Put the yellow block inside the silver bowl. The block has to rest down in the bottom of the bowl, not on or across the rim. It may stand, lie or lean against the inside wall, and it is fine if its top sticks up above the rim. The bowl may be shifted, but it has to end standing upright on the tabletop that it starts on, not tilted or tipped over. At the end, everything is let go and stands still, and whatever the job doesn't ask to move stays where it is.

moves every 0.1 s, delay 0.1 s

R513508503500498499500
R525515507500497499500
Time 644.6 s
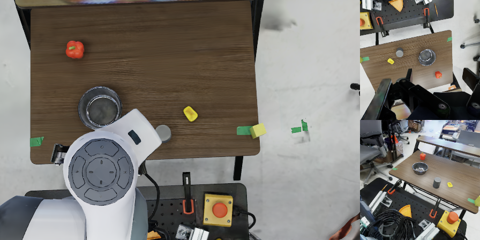C582 R462713262483598510402482512088e475652136

R530518508500496498500
R537522511500495498500
R540525512500495498500
R543527513500494497500
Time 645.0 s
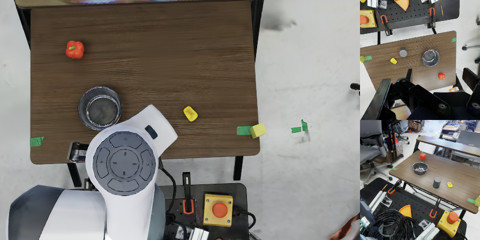C582 R469718264484598508402483509088e476651138

R535521511500495497500
R535522511501495497494
R537523511501495497494
R542526512501494497495
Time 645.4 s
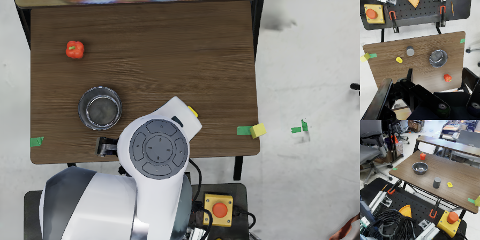C582 R479724267485599507401484505084e476650143

R535522509501495497500
R535523510500494497500
R536525510500494497500
R540527511500493497500
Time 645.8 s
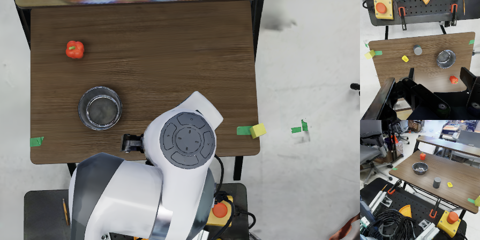C582 R488731269486599506401486500082e477648148

R535522510500494497500
R536524510500494497500
R537525511501493496500
R541527513501493496500
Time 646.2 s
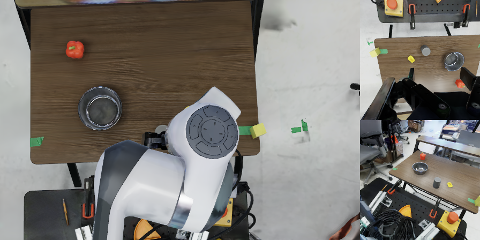C582 R498740272488599505401488495082e479647155

R534522510500494497500
R535523510500494497494
R537524512500493496494
R541527514500493496495
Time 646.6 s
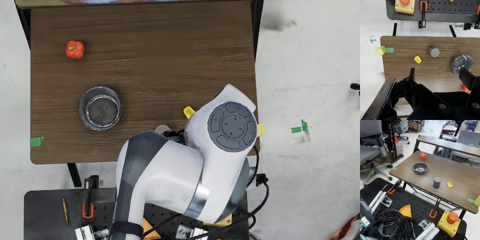C582 R506747273489599504401489490078e480647160

R535521512500494496500
R536523513499494496500
R537525513500493496500
R541528514500492496500
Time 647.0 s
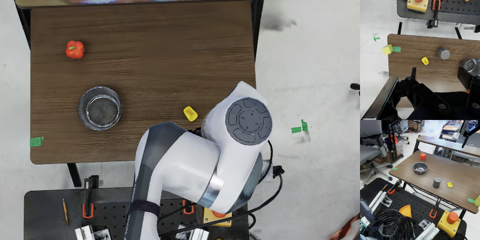C582 R514754275491600503401491485075e481647168

R535523512500494497500
R535525512499494497500
R534527514500494497500
R537531515500493497500
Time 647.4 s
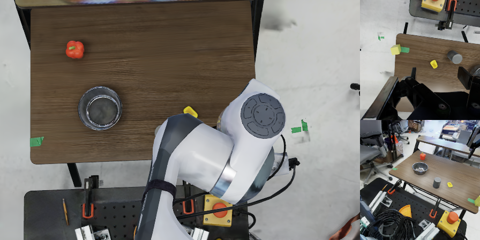C582 R523762277494600501402494480075e483648176

R530525513500495498500
R530528514500495499494
R531530515501495499494
R534533516501494499495
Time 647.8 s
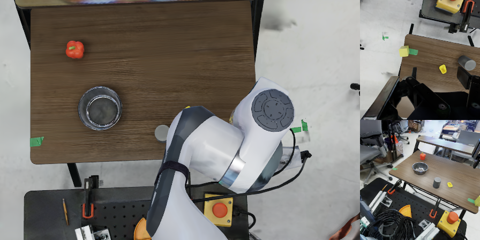C582 R532772279497600500404497474069e484650187

R529527514501495499500
R528530514501495499500
R528532514501495499500
R530537514501495499500
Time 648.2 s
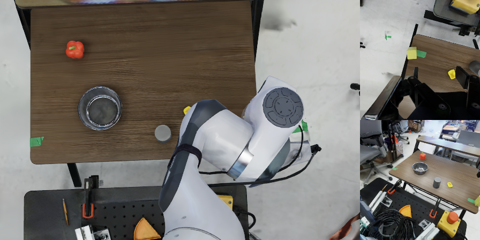C582 R538780281498600499405498470069e486653195

R525530513501496499500
R524534513501497499500
R521534513502497499500
R519534513502497500500
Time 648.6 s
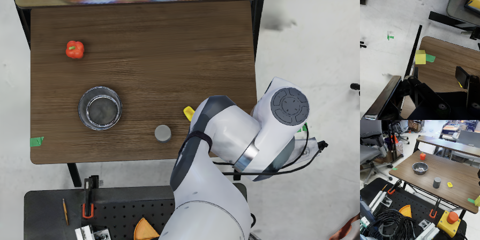C582 R545790282500600498406499467069e488658203

R517532512502497500500
R514523511502498500500
R511519511
R508515511
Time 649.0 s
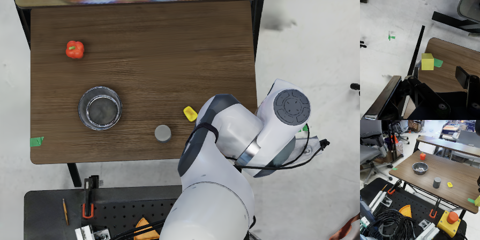C582 R549800283501600498406500465069e491663210

R506514510
R505512509
R505511508
R505511508
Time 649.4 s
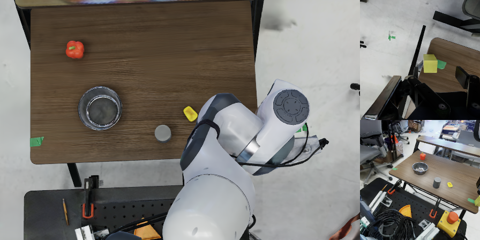C582 R549804284501600498407500464069e492665213

R505510508
R505510508
R505508508
R505505507
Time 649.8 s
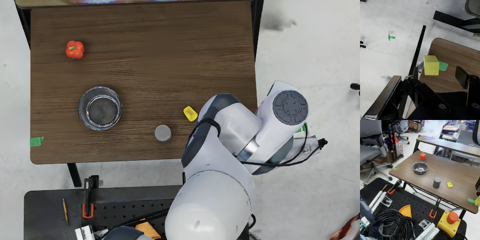C582 R550807284501600498407500464069e492666215

R504502507
R504500507
R503500507
R503500507
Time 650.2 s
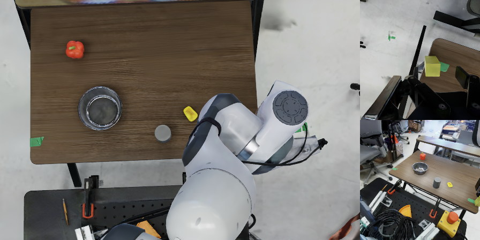C582 R550807284501600498407500464069e493667215

R503500506
R502500504
R501501502
hold
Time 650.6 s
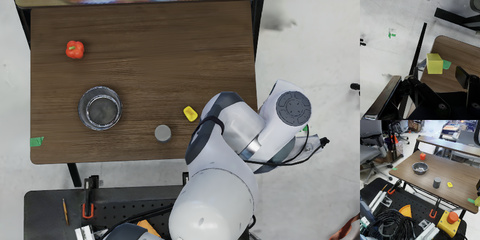C582 R551807286500600500407500464069e493667215

hold
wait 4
R500507500
R499514500500501500500
R499516500
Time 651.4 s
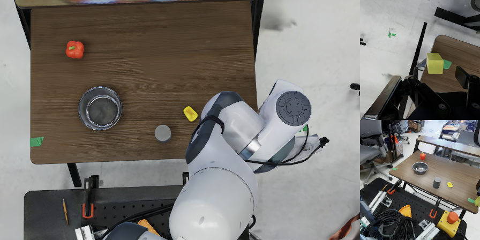C582 R551808286500600500407500464069e494668216

R500518500
R500517500499501500500
R501514501
R501512502
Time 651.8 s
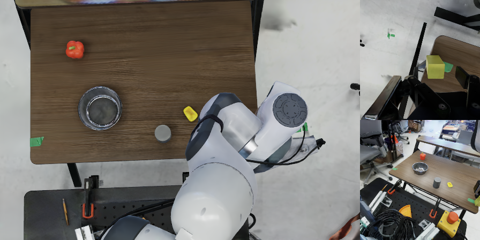C582 R550814286500600500406500465069e494670218

R501511502500502500500
R501508502
R501508501
R501508501
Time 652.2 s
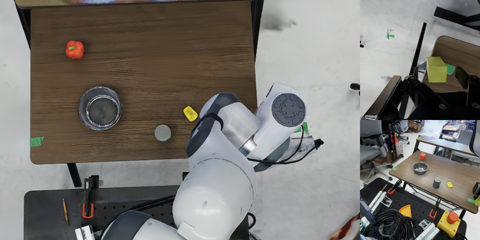C582 R550816286500600499406500466069e495672220

R501506501
R500504501500500500460
R500502501500500500460
R500501501500500500460
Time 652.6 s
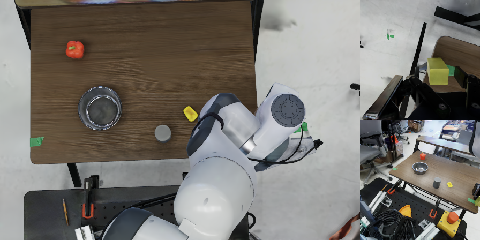C582 R550818286500600499406500466054e495673221

R500500501500500500460
R501500500500500500460
R501501500500500500466
R500501500500500500470
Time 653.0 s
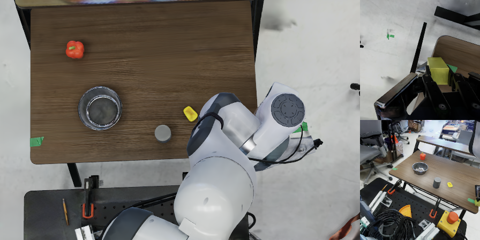C582 R551818286500600500406500466030e495673221

R500501500500500500470
R500501500500500500470
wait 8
R500488499
R500474499
R496452500
R491431499
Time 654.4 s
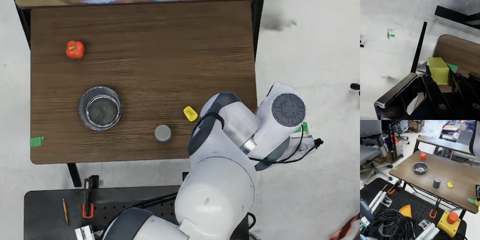C582 R551816288500600501406501466030e495671219

R472423497
R454423496
R456445491498502501490
R452463487497502501490
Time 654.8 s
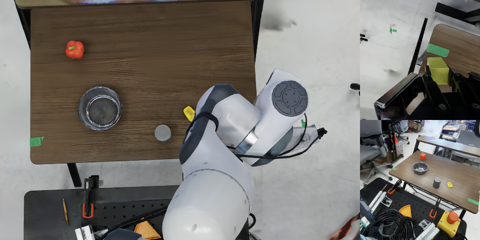C582 R546799292500600503406501465030e491665213

R453476483496502500490
R452481484496502500490
R461484485496502500490
R459484486497502500490
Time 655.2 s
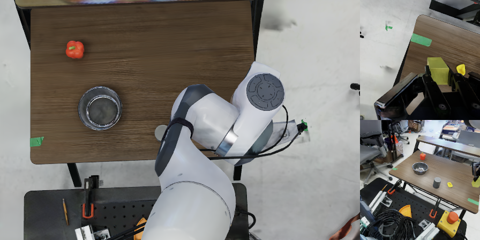C582 R533793293500600503407501464030e486660208

R457484487497503500490
R451484488497503500490
R459485488497502500490
R457486488497502500490
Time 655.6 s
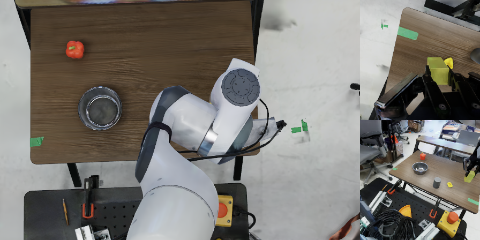C582 R522792295500600502406500465030e483658205

R457487488497502500490
R452487488497502499490
R461488488497502499490
R459488488498502499490
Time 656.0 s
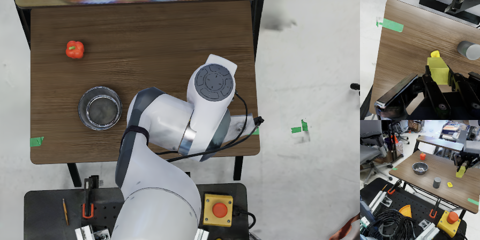C582 R510791296499600502406500465030e480657204

R459489488498502499490
R455489489498502499490
R464490489498502499490
R462490490498502499490
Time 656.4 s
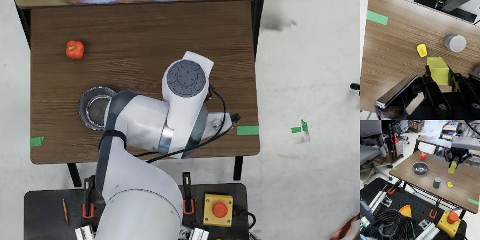C582 R497790298499600501407500465030e477656203

R461491490498502499490
R457492490498502498490
R465492489498502498490
R464492490498502498490
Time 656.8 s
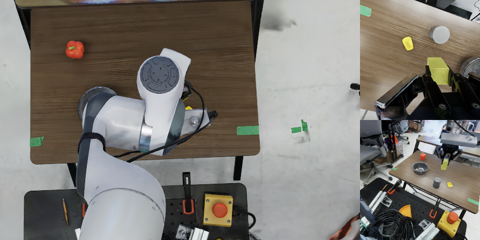C582 R485790299498600501407499464030e474656203

R463493491498502498490
R459494492498502498490
R468494492499502498490
R467496494499502498490
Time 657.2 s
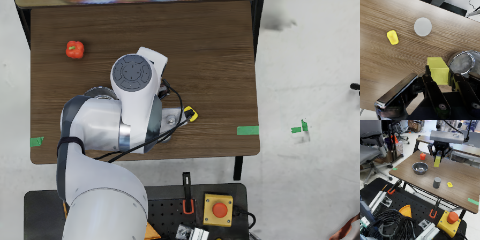C582 R473790299498600501407498464030e471656203

R466499496499502498490
R461501499499503497490
R469501500499502497490
R469506502499502497490
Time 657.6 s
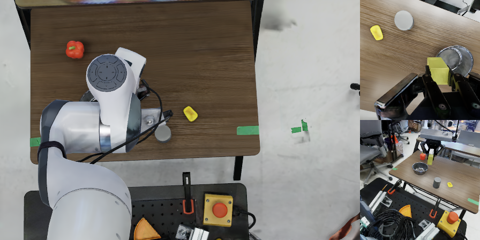C582 R461791299497600500407498465030e469656203

R472510503499502497490
R474512504499502497490
R476512504500502497490
R482509503500502497490
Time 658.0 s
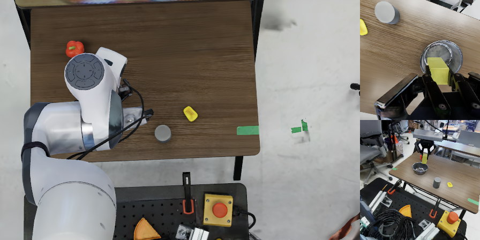C582 R452794300497600500407497465030e466658205

R488508503500502497490
R492507502500502497490
R494506502500502497490
R495506501500502497490
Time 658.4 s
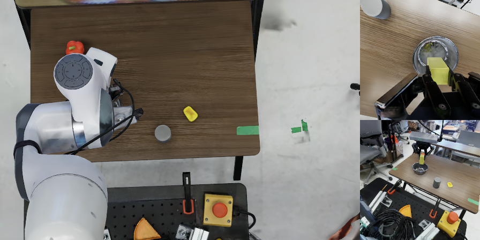C582 R447797301497600500407498465030e464660208

R495505500500502497490
R495505500500502497490
R495505500500502497490
R496503500500502497490
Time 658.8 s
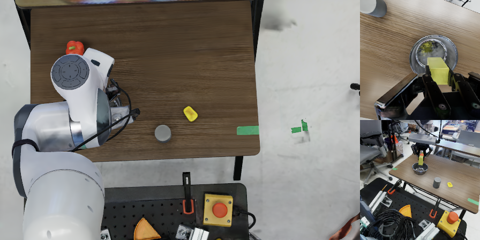C582 R445800301498600500406498465030e463661210

R498501500500502497490
R500499500500502497490
R501497499500502497490
R501496499500502497490
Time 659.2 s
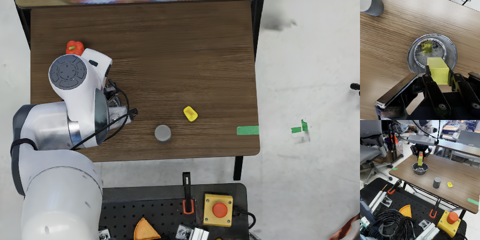C582 R444801301498600500406498465030e462662211

R501496498
R502497498
R503497498
R504497498
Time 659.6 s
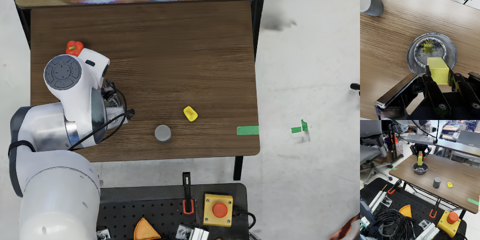C582 R443801302500600500406500467030e462662211

R503497497
R502498497
R500498497
R500498497
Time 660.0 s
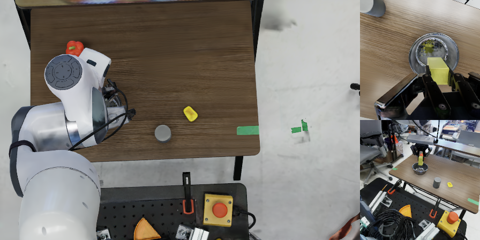C582 R444801302500600500406501467030e461662211

R500498497
R500498498
hold
hold
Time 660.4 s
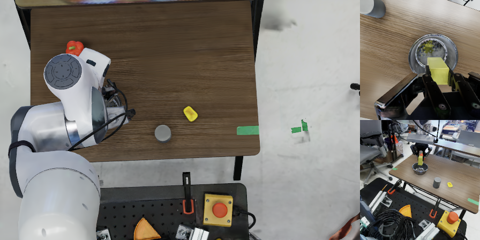C582 R444800301500600500406500467030e462662211

hold
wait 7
R500509499
R501517498
R501526499
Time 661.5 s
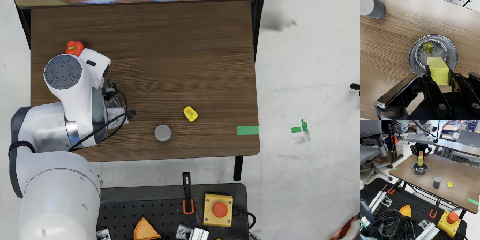C582 R445801300501600499406500467030e461662211

R500531502
R500532505
R499530507
R498526508
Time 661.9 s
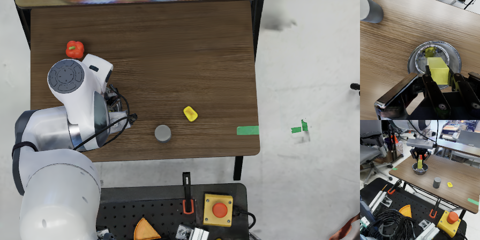C582 R445808298502600498406501467030e461664213

R497521509503500502490
R497518509503500502490
R496516509502500502490
R496515509502500502490
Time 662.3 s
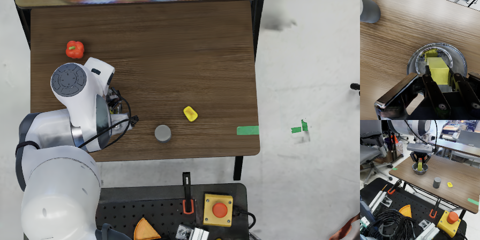C582 R446812298502600498406501467030e460666216

R496516510502500502490
R495515510502500502490
R495512511502500502490
R495510511503500503490
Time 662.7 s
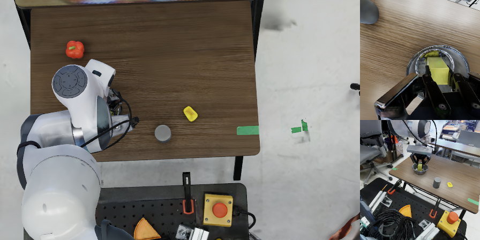C582 R446815298502600497406501467030e459667217

R495507512503500503490
R495507512503500503490
R495507511502500502490
R496506509
